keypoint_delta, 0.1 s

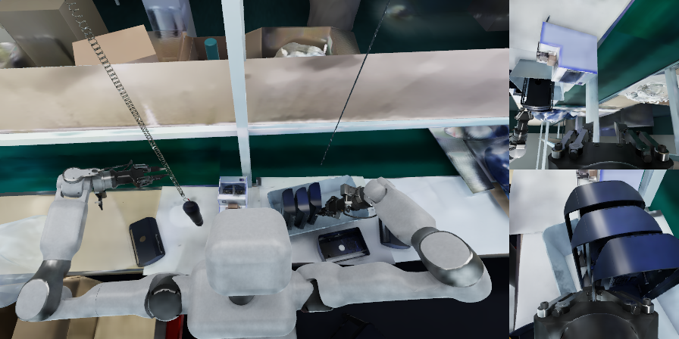R 242 1040 412, -55 84 7, 14 1 99, 3. L -376 878 530, 84 39 38, -41 -1 91, 30. Camera 1183, -2 85 52, 100 2 0

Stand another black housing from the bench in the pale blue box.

R500500500498500485502501516 L500500500498500504502500496
